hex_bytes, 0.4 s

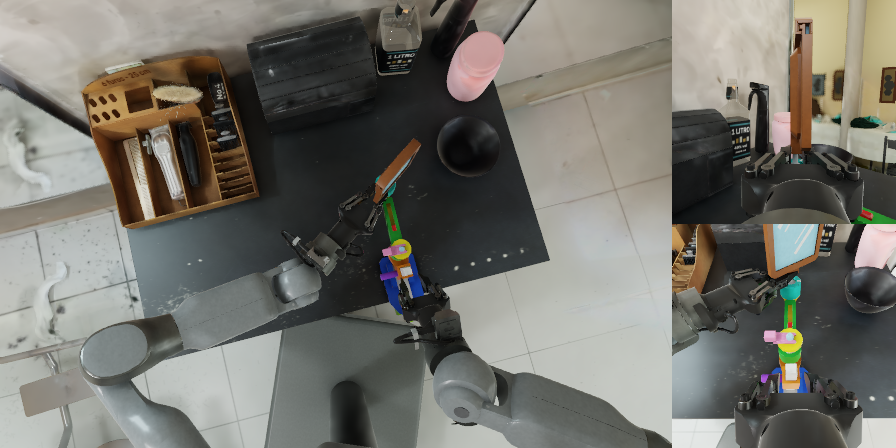R 163 1004 5, -14 83 54, 97 0 26, 37. L 114 994 208, 65 3 76, 76 -3 -65, 17. Camera 1150, 1 99 12, 100 -1 0

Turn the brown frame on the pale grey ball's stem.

80080080080080080097D7F380D7DB52B819830F8D
